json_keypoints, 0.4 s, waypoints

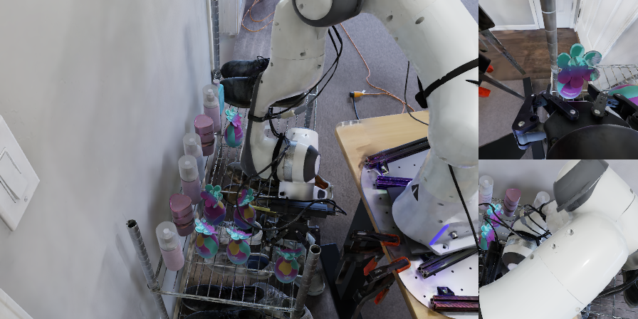R 288 -15 -169, 16 69 -70, 97 -24 -2, 87. Camera 448 477 856, -5 -64 -77, -100 8 -1
{"arm": {"points": [268.9, -98.8, -85.2, 235.5, -2.7, -168.4, 339.7, -28.2, -170.5]}}

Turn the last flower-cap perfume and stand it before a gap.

{"arm": {"points": [271.1, -92.3, -96.8, 239.1, 2.9, -181.6, 343.4, -22.6, -181.5]}}
